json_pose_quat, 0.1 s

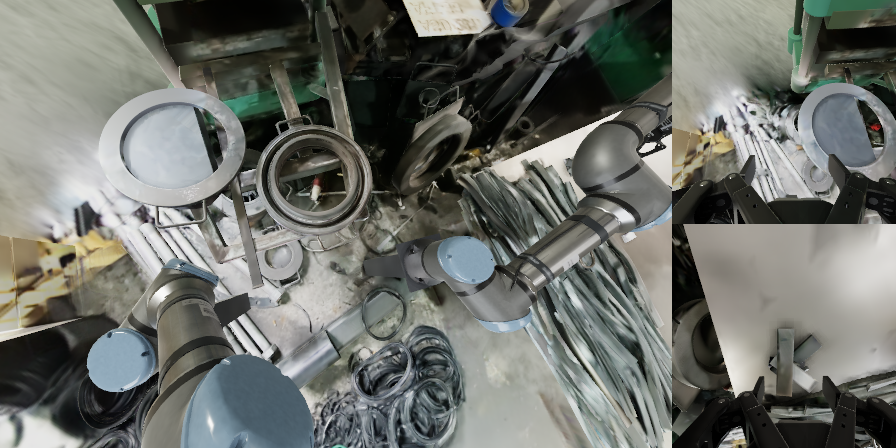R 208 -1149 103, -14 34 -93, -98 -17 9, 73. L 370 447 405, 44 -1 -90, 0 -100 1, 88. Camera 72 2 759, 16 -16 -97, -26 -96 12
{"right": {"position": [0.208, -1.149, 0.103], "rotation": [0.084, -0.745, 0.640, 0.168], "gripper": 0.073}, "left": {"position": [0.370, 0.447, 0.405], "rotation": [0.007, 0.974, 0.001, 0.227], "gripper": 0.088}}

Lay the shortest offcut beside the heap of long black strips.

{"right": {"position": [0.214, -1.148, 0.101], "rotation": [0.087, -0.740, 0.644, 0.174], "gripper": 0.074}}
